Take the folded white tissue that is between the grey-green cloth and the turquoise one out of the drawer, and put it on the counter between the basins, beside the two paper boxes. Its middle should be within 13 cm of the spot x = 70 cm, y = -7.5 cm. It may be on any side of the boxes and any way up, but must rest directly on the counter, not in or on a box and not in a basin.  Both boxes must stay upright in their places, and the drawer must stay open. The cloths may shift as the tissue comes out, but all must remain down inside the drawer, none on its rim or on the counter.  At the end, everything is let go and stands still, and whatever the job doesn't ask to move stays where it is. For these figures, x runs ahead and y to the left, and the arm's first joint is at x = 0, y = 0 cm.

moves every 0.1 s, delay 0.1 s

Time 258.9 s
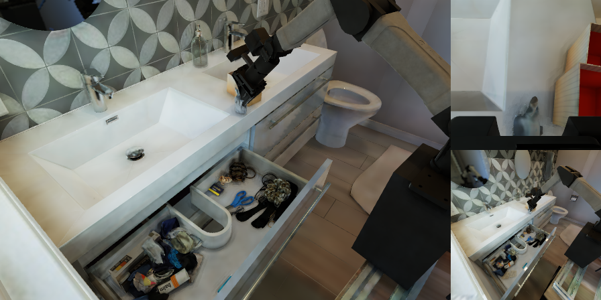C541 R515628461454581536563501578024

R495498506
R495498506
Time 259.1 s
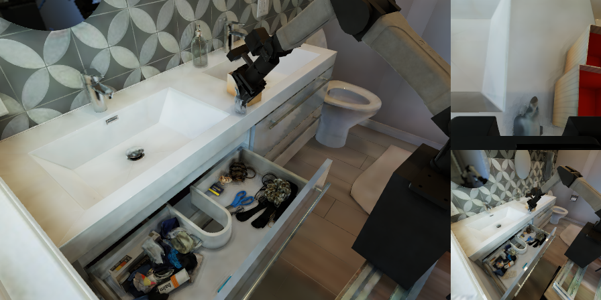C541 R515628461454581536563501578024

R496499505
R498501502
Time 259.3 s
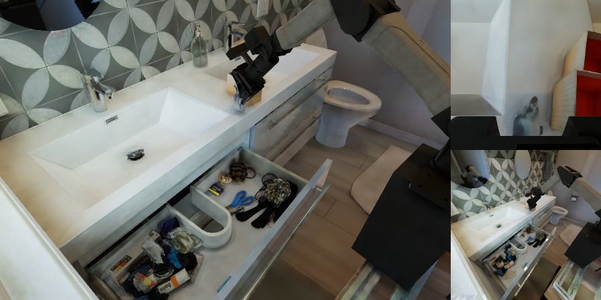C541 R514627462453580537563500578024

R501503500
R502504498
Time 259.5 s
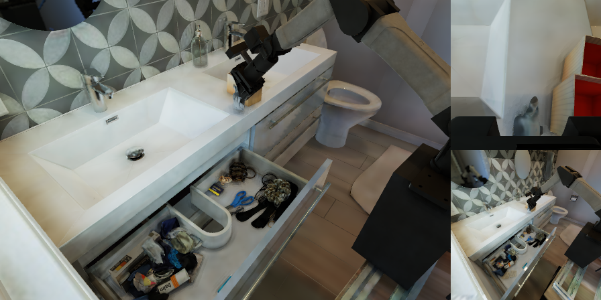C541 R513627463453579538563500578024

R501503499
R501501499
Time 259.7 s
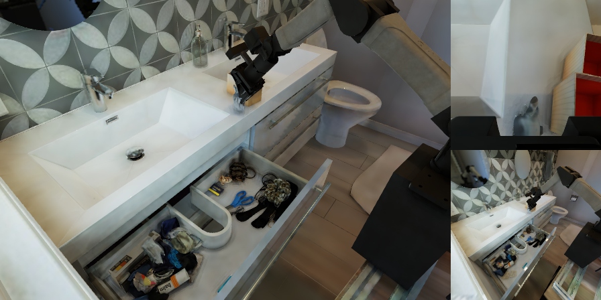C541 R513627463453580538563500578024

hold
hold
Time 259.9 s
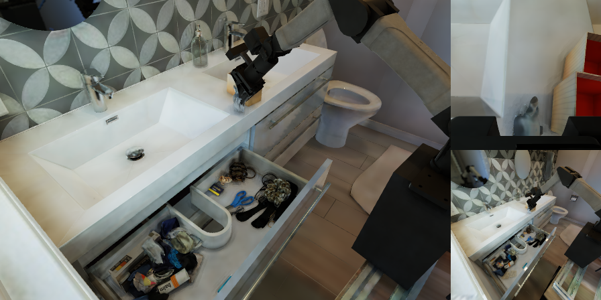C541 R513628463453580538563500578024

R500500500500501499514
R501500500500501499509
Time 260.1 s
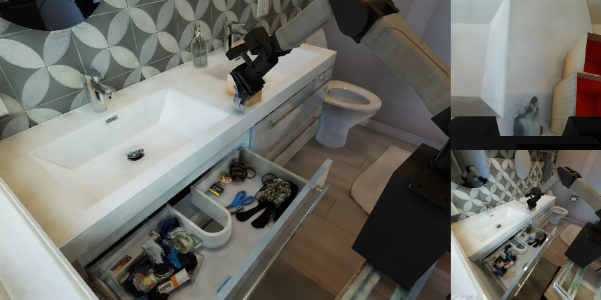C541 R513628463453580538563500578026

hold
R501500500499500500495
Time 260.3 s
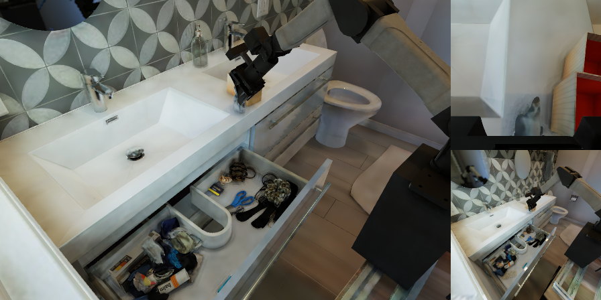C541 R513628463453580538563500578033

hold
hold
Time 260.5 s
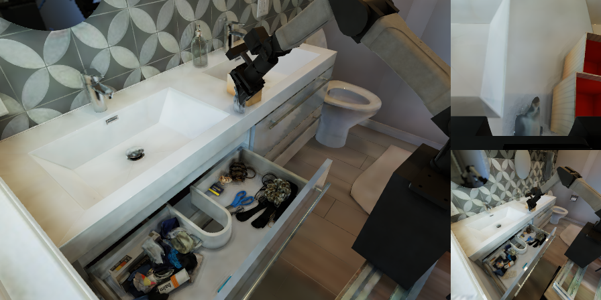C541 R513627463453580538563500578032

R501501498
R501502497
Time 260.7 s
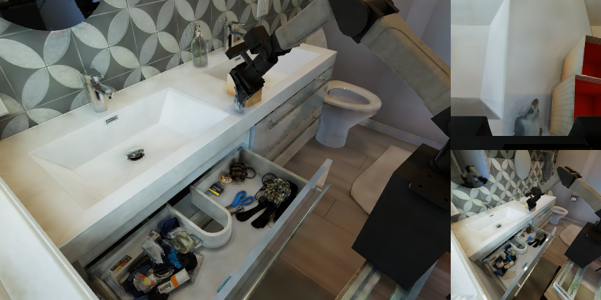C541 R513627463453579538563500578032

R504497496
R505491495
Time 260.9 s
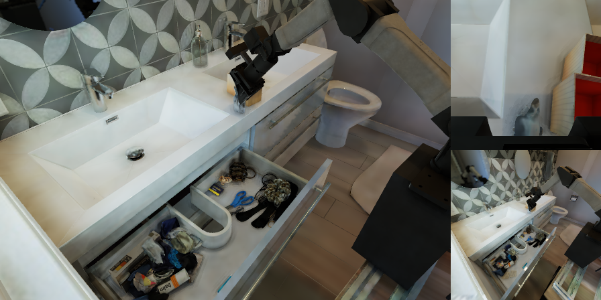C541 R513627463453580538563500578032

R509482492
R511472489
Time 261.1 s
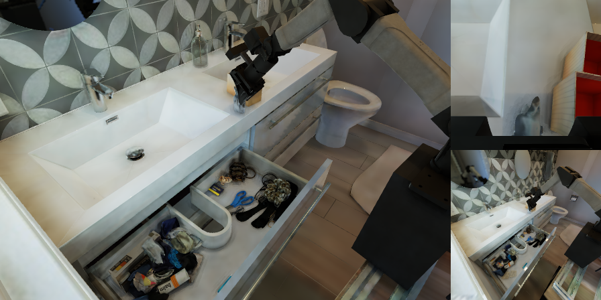C541 R514628462454580537563500578032

R513455489
R512438494504500503500
